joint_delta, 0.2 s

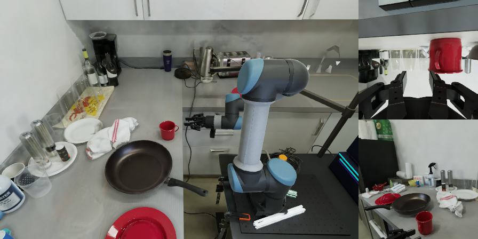R joints -269 -74 122 -15 17 -32, 378 -378 77, 96 -23 -16, 23 97 1, 38. Camera 408 510 801, 2 -78 -62, -100 -2 0

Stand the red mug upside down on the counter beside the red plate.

R497502504497497502499
